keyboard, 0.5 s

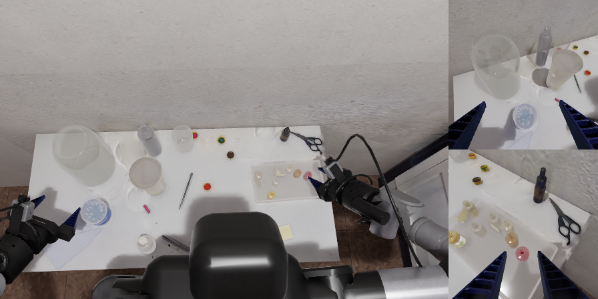R 289 1167 324, -51 63 58, 75 0 66, 44. L -435 973 188, 27 56 78, 95 -2 -32, 103. Camera 1254, 0 94 33, 100 0 0

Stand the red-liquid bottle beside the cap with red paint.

R> a3 f11 w4 k3 q4 l2
